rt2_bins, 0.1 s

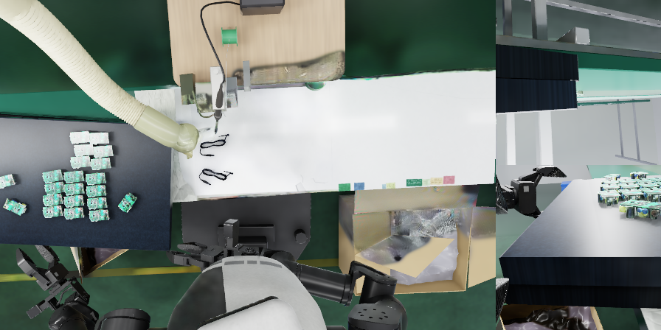R 10 224 84, 5 91 -41, -2 -41 -91, 57. L 15 710 37, 77 63 -11, 14 -1 99, 92. Camera 453 -4 1176, -16 0 -99, -1 -100 0

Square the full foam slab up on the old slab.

0 126 128 128 128 128 128 101 127 129 128 128 128 128 1
